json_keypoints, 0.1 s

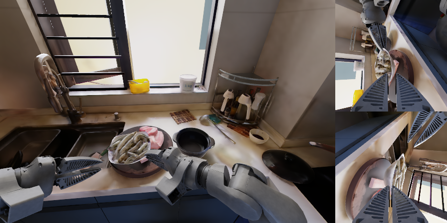R 392 91 155, 60 69 -41, 15 41 90, 5. L 330 257 177, 62 -62 -48, -46 20 -86, 19. Base. Camera 46 23 580, 84 -1 -54, 0 -100 1
{"right": {"points": [319.6, 8.9, 203.9, 390.0, 86.0, 143.4, 393.7, 96.3, 166.1]}, "left": {"points": [255.0, 331.8, 234.2, 320.5, 261.4, 159.6, 338.8, 253.5, 193.6]}, "base": [0.0, 0.0, 0.000]}

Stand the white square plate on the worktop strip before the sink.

{"right": {"points": [319.6, 8.7, 204.1, 390.3, 86.9, 145.9, 393.2, 95.1, 163.9]}, "left": {"points": [253.2, 330.3, 233.2, 317.5, 259.7, 157.9, 336.2, 251.4, 192.3]}, "base": [-0.2, -0.2, 0.000]}
